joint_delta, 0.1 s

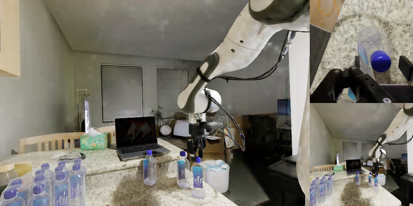R joints -5 -5 -25 -138 -1 133 -28, 419 -232 174, -1 2 -100, -2 100 2, 65. Camera 41 409 439, 71 -70 1, -70 -71 -3

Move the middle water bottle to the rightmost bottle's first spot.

R503485504548493439510499
